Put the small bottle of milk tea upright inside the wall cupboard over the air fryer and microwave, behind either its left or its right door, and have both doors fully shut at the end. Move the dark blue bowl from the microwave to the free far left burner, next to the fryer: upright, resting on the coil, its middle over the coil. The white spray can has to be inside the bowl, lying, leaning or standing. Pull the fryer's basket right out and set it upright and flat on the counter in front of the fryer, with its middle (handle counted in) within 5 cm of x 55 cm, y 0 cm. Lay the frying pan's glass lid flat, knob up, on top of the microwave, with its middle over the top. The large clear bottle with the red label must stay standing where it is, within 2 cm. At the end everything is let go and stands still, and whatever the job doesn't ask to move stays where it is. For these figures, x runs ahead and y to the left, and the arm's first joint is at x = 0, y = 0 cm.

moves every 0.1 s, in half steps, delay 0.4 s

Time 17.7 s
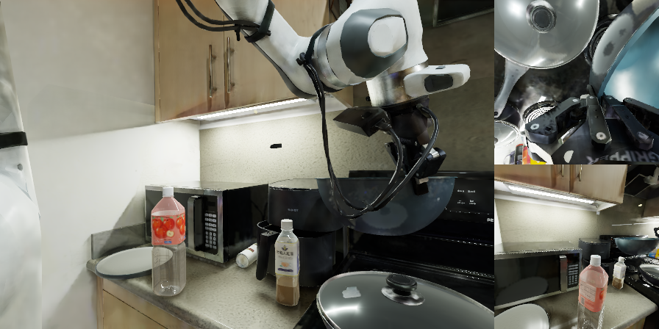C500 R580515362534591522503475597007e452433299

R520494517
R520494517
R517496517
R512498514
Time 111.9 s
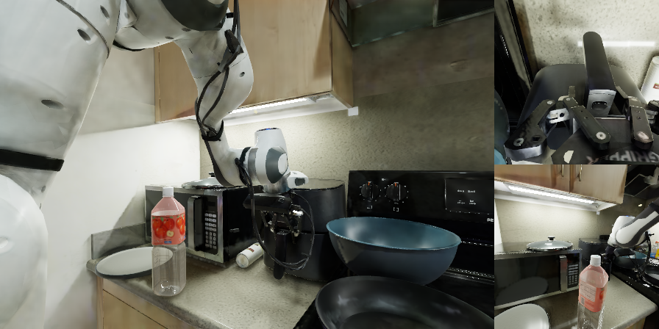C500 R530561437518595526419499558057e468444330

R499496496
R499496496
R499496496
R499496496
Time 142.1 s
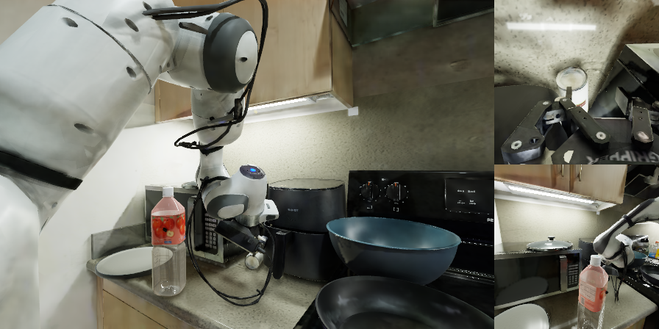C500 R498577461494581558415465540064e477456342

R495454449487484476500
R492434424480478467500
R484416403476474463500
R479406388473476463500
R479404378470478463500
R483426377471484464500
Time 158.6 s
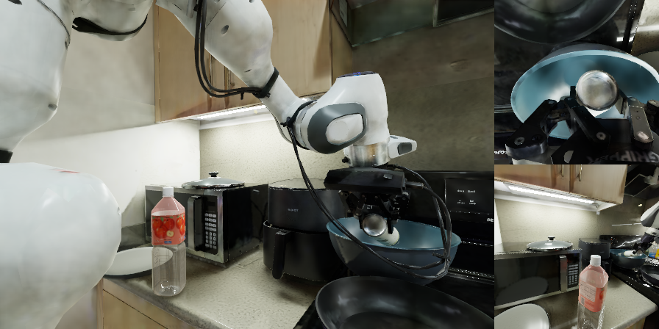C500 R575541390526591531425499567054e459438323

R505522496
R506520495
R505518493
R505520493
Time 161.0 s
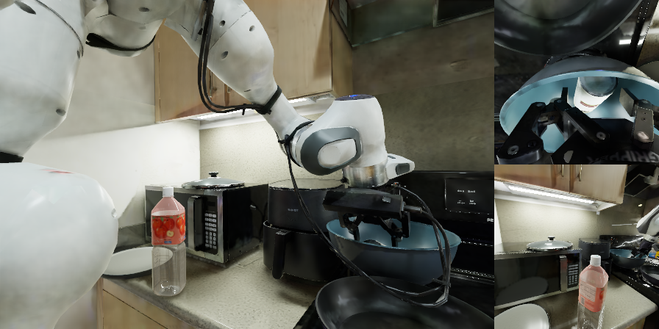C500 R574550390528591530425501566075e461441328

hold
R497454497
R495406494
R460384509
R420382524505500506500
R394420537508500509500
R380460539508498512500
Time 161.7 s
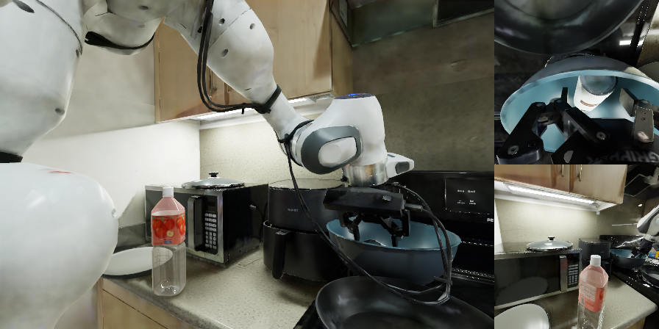C500 R575548389528591529424503565075e460440326

R384488535508500512500
R412502524504500510500
R419506528502502509500
R422510536500502506500
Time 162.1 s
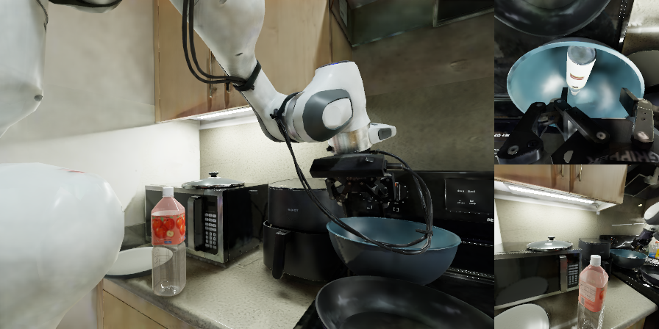C500 R568532393530591530423504564075e458435312

R416512544
R434512537498502504500
R439518540498502504494
R445524543497502505494
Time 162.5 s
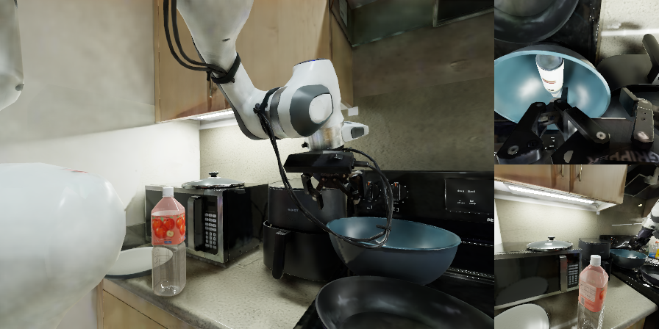C500 R554531398526591532422500562075e457433302

R440530550495504504495
R453528544494504502500
R456538549491504502496
R459544554491504502500
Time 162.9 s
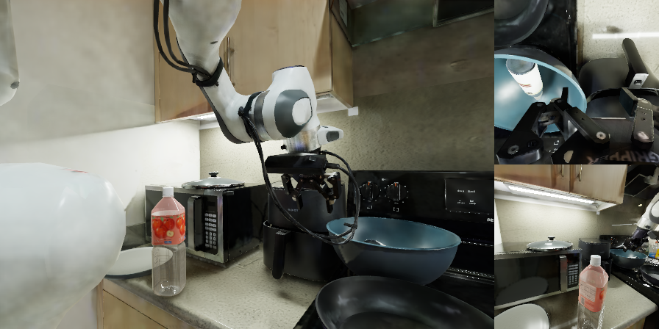C500 R543532405524591533421499561071e456433300

R460548561490504504500
R471542558491506502500
R476538558491508502495
R484534554491508502495
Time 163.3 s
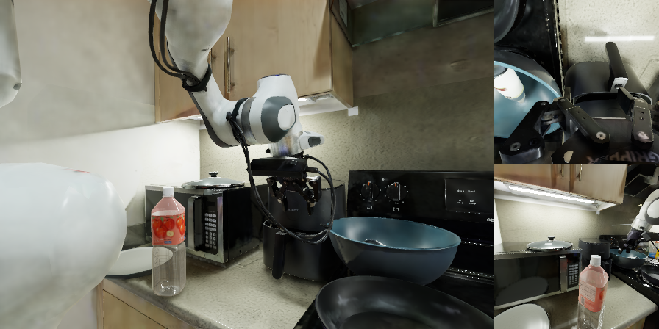C500 R533535412522592532419498559066e455433303

R487530549494508502500
R490526543494508502500
R493524538494508502500
R495520534494508502500
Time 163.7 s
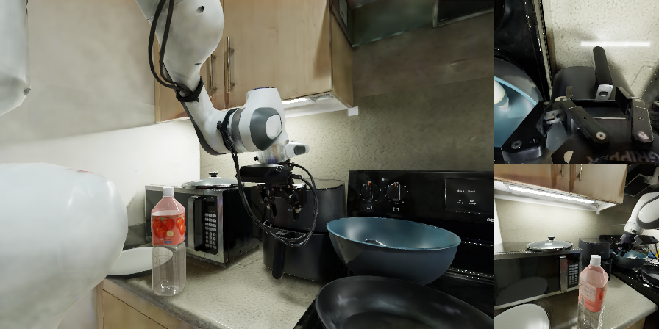C500 R526540419520593529418499558061e453434310

R497518530494508502500
R497518527494508502500
R495518525494506502500
R494518527494506505500
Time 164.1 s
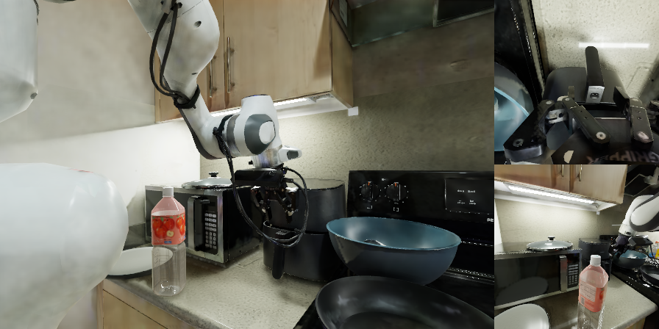C500 R523542423520594528418500558059e452435315

R496516522495508504500
R500514518495508504500
R503512513494506502500
R505510512495508504500
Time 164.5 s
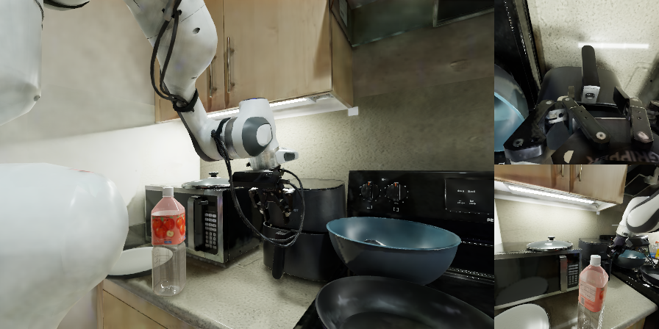C500 R521544426520594527418501557059e451435317

R504510510495506504500
R504510510495506504500
R505510509496506501500
R504508507
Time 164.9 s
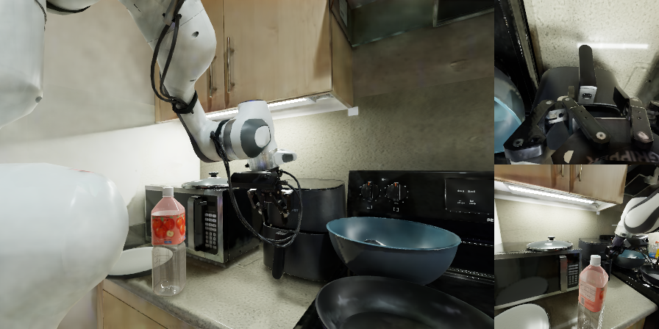C500 R521544427520594527418501557059e451436319

R504504505
hold
R503498497
R502496496
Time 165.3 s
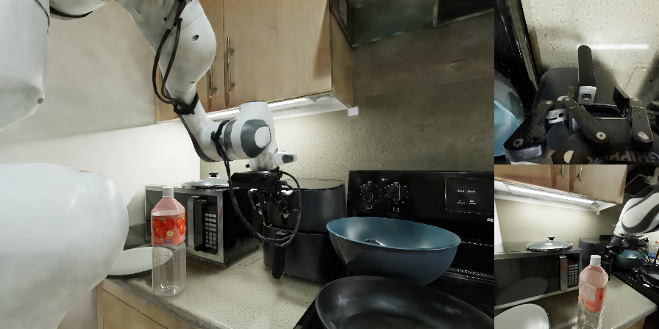C500 R521545428519595526419500559059e451436321

R499498496
R497498497
R495498497
R495498497
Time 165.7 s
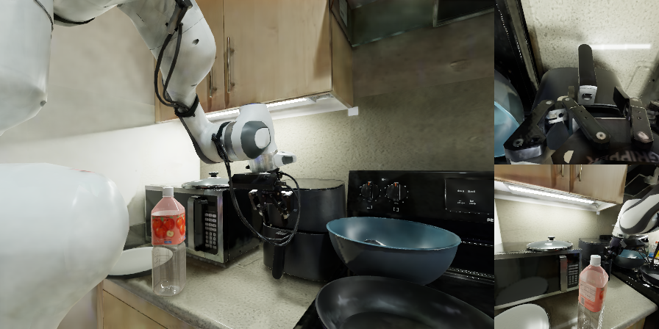C500 R521546429520595524420501560059e450437323

R496498495
R496498495
R497498497
R504526507
R512548516
R514556519
R524564527
R529560530
R532554533500498494500
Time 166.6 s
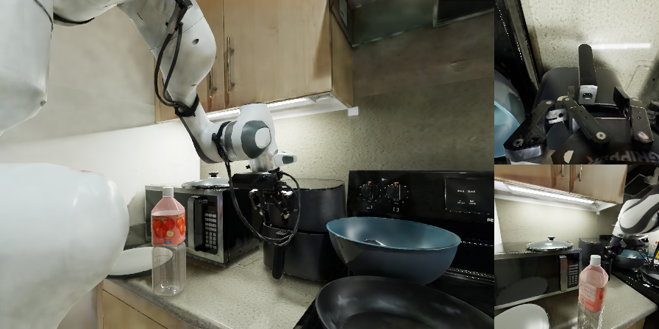C500 R521546429519595525421500561059e450437323

R532546533
R529538530
R528532526
R527530525
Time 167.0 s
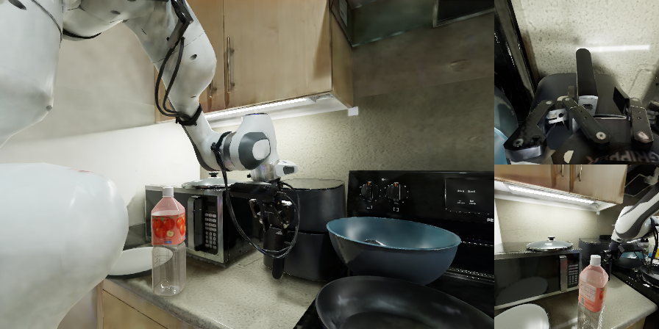C500 R521553430517595524421499561059e450439329

R525528523
R525528523
R524528521
R523524520
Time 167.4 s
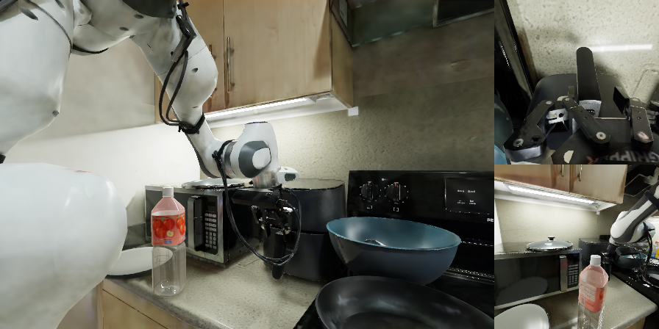C500 R523558432518596524421499562059e450442334

R521520518
R519514515
R519512515
R517510514
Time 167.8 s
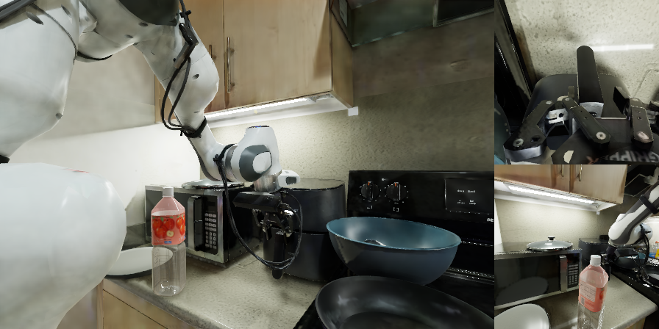C500 R524560433518596524421499562059e450443336

R517512514
R515512511500498497460
R512510508500500497460
R505504506499500498460
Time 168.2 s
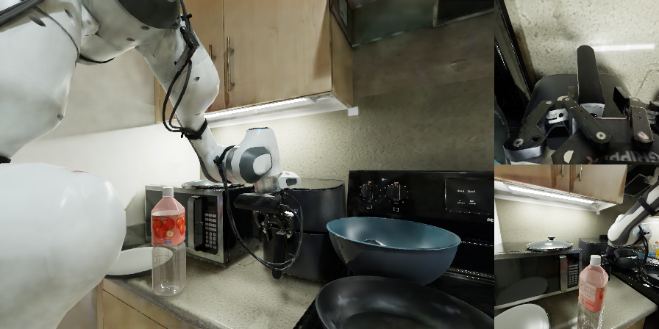C500 R524561434518595524421500562059e450444337

R501500504500500500460
R498498501500500500463
R497496500500500500466
R497496500500500500466
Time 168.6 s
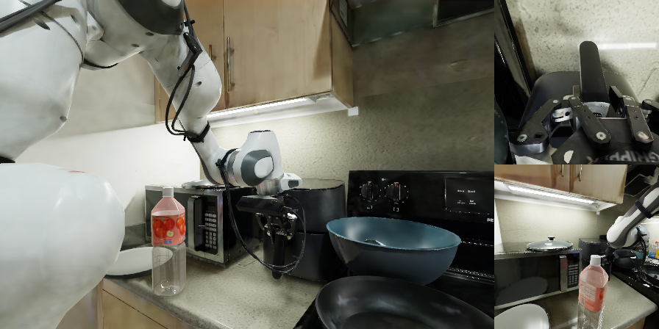C500 R526563435519595524421501561041e451445339

R497496500500500500466
R497496500
R497496500
R497496500
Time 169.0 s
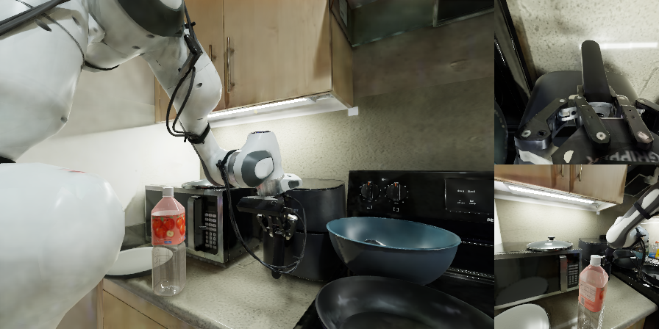C500 R526563435520595524421501561034e451445340

R497496500
R497496500
R497496500
R497496500
R497496500
R497496500
R497496500
R497496500
R497496500
R497496500
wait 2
R503496497
R503496497
R490496479
R477496462
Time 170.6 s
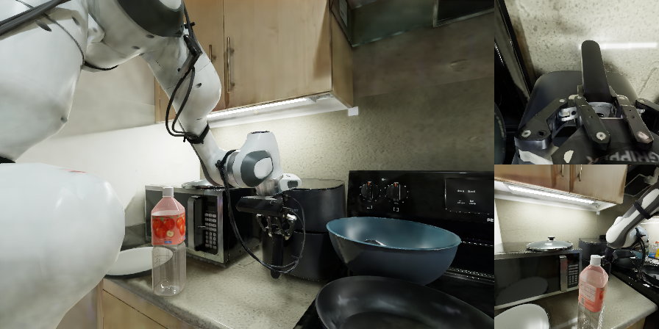C500 R526563436519595524421501561034e451445340

R460498436
R447498418
R454496429
R447496421504498502490
R445496418
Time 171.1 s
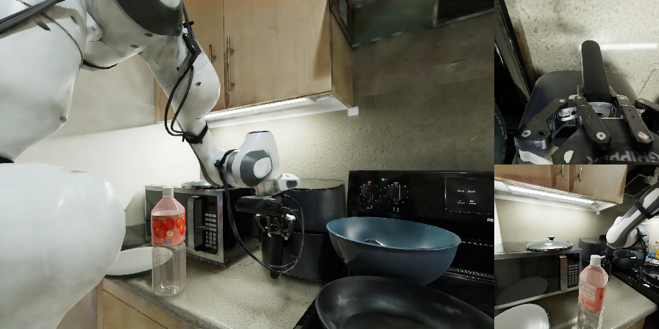C500 R525563434520595523421502561034e450444338

R452496430
R447496424505498503490
R442496421505498503490
R447496430505498503490
